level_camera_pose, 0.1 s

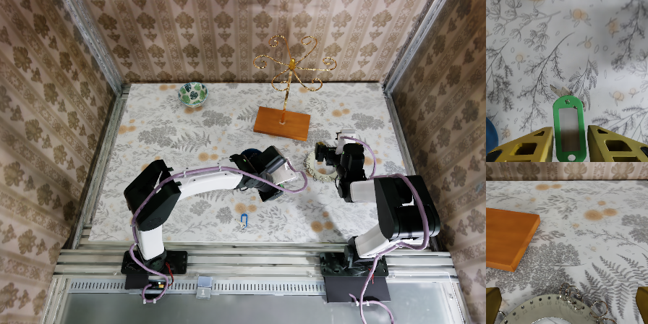R 307 873 561, 2 41 91, 100 0 -2, 93. L 90 882 401, 44 88 17, 37 0 -93, 21. Camera 966, -2 87 49, 100 2 0
R577718390502541591600500498093 L522721350544588517537500407021

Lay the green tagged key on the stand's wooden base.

L521716350543589517538500407015
